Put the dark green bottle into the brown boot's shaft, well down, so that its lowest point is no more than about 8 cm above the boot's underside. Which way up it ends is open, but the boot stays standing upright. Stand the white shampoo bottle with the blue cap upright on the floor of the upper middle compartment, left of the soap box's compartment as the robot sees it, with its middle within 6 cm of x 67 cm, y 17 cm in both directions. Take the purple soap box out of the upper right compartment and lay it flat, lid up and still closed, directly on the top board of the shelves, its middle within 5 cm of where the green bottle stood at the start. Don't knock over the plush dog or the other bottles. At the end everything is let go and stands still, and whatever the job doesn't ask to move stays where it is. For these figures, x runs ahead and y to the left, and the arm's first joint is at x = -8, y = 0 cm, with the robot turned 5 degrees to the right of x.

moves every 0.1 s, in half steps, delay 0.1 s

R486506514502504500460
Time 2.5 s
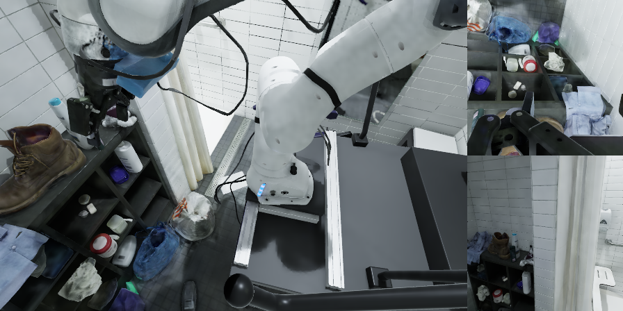C552 R439590327475595483479478405088e574519346

R471510529504506500460
R451518549506510500461
R434522568508514498472
R426524578508516498482
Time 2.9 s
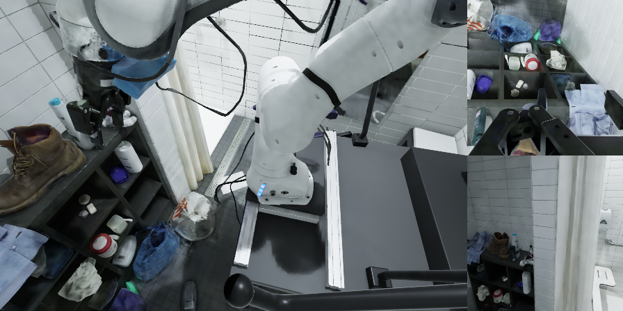C552 R435592331475596485476479405055e570517345

R420524580508516498491
R418524580510516498500
R418524580510516496500
R436516562508512498500
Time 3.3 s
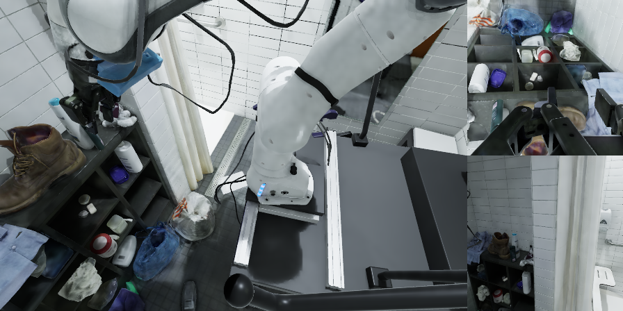C552 R426595340474596490469482407046e561512343

R434516560508512498500
R432516564508514498500
R426518572510516498500
R438516560508514498500
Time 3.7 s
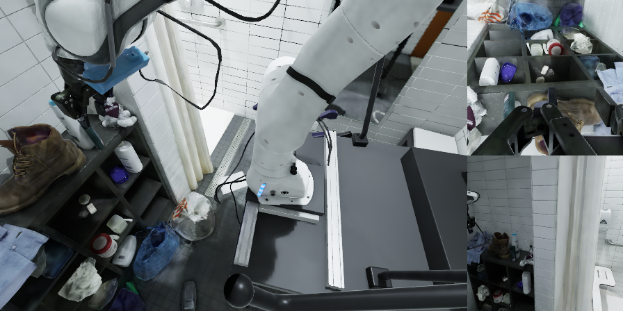C552 R417598350475597495463486408046e549508343

R436518562508514498500
R432520564508514498500
R426520572510516498500
R437516558508514498500
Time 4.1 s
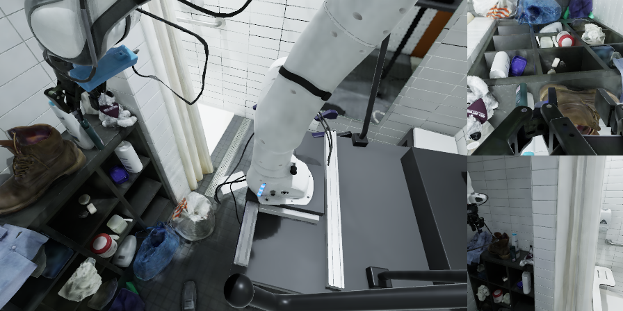C552 R409601358476597499458489410046e539506344

R434518560508514498500
R430520562508516500500
R424522570510516500500
R437518556508514500500
